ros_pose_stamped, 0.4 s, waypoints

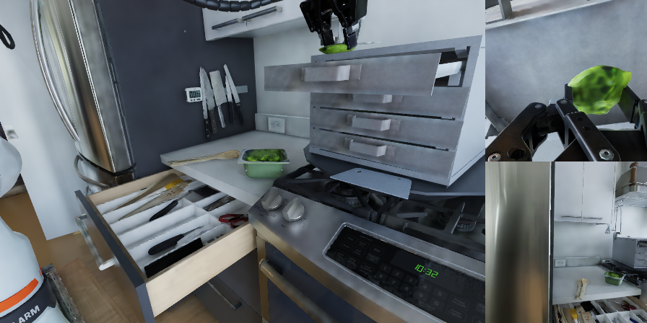R 566 -272 376, 32 -13 -94, 36 93 0, 50. Camera 60 -500 339, 66 67 -33, 69 -72 -7
pose: {position: {x: 0.5663, y: -0.2722, z: 0.3764}, orientation: {x: 0.182, y: 0.968, z: -0.033, w: 0.171}}
gripper: {position: 0.0500}

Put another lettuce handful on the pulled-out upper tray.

pose: {position: {x: 0.5769, y: -0.3148, z: 0.3544}, orientation: {x: 0.179, y: 0.966, z: -0.035, w: 0.185}}
gripper: {position: 0.0495}
